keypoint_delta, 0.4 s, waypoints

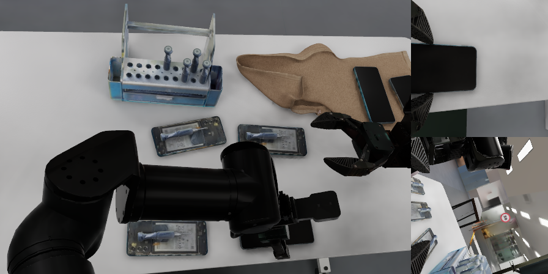R 322 717 315, -100 -4 -3, -4 36 93, 94. L 308 885 170, 44 90 4, 10 0 -99, 74. Camera 889, 14 91 39, 99 -15 0

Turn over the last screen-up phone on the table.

R500504499500493506500492497 L483468502524485520524488482
